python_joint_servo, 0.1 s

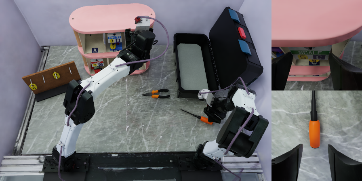R joints -31 83 51 -61 -24 -93, 211 -382 65, 19 37 -91, 88 -47 -1, 44. L joints -45 123 117 -13 -48 -11, 513 -18 296, 98 9 -19, 9 -100 -3, 64. Camera -185 13 961, 52 -3 -85, -2 -100 2
right.servo_j([-0.533, 1.450, 0.889, -1.065, -0.418, -1.616])
right.gripper.move(0.044)
left.servo_j([-0.777, 2.148, 2.050, -0.230, -0.845, -0.199])
left.gripper.move(0.064)

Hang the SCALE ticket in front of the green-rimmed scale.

left.servo_j([-0.774, 2.154, 2.038, -0.185, -0.838, -0.191])
left.gripper.move(0.023)
